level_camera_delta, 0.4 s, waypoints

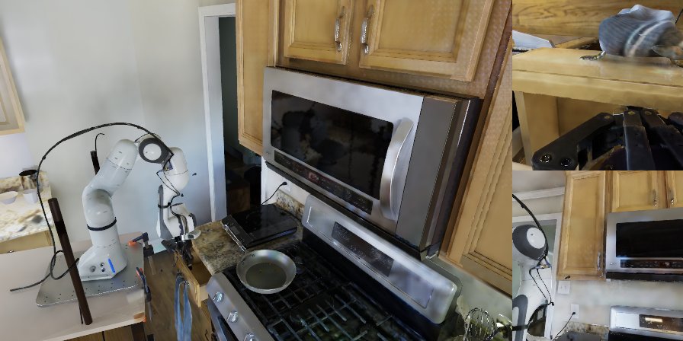R -340 1145 1335, 14 97 -20, -52 25 81, 0. Camera 1078, 0 41 91, 100 0 0

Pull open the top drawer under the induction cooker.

R427496459497503507500
